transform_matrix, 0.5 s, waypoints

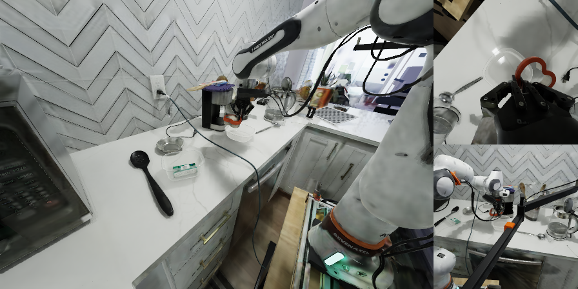R 524 -252 119, 0 0 -100, 74 68 -1, 12. Camera 212 434 409, 47 -71 -53, -81 -58 6
matrix: -0.678 0.735 -0.005 0.524 0.735 0.678 -0.005 -0.252 0.000 -0.007 -1.000 0.119; gripper: 0.012

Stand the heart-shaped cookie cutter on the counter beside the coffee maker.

matrix: -0.677 0.736 -0.003 0.548 0.736 0.677 -0.004 -0.158 -0.001 -0.005 -1.000 0.117; gripper: 0.000
